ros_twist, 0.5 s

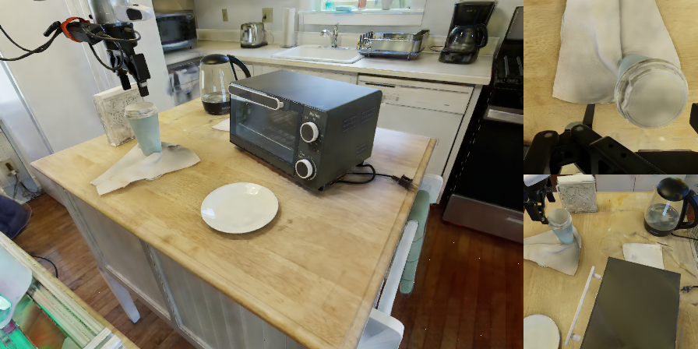R 471 135 203, 3 2 -100, 13 99 3, 88. Camera 24 -564 413, 70 47 -54, 54 -84 -4

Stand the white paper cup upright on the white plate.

twist: {linear: {x: 0.005, y: 0.027, z: -0.003}, angular: {x: -0.05, y: 0.00, z: 0.01}}
gripper: {position: 0.088}
